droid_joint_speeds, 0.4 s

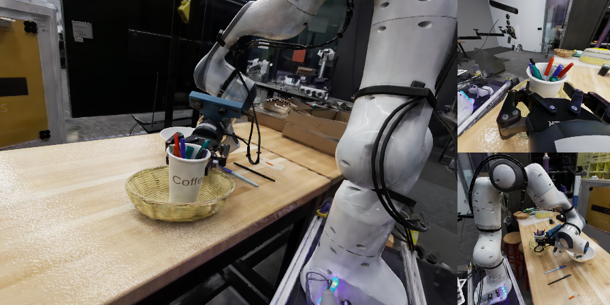R joints -16 9 -5 -139 52 84 23, 350 95 101, -25 94 -25, 97 26 0, 88. Camera 56 514 350, 40 -84 -37, -86 -48 16

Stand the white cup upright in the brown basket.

[-0.14, 0.05, -0.13, 0.34, -0.18, -0.33, 0.09, 0.00]
